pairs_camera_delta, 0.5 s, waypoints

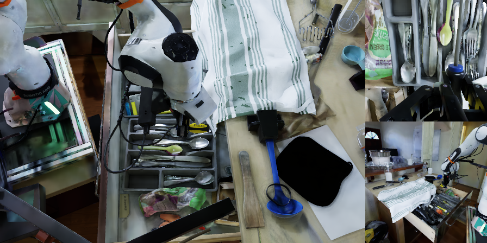R 3 16 876, 2 47 89, 4 -88 46, 21. Camera 808, 0 -46 -89

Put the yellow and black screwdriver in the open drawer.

position x=-28 y=+82 z=+85 rotation rx=+0.3 ry=+0.9 rz=-1.1 grip=-21
